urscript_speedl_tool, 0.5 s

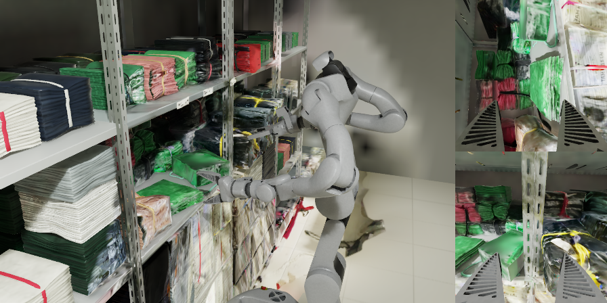R 135 643 2022, -86 35 37, 39 0 92, 119. L -103 747 1605, -78 24 58, 20 97 -14, 118. Camera 870, 0 34 94, 100 0 0

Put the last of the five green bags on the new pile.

halt
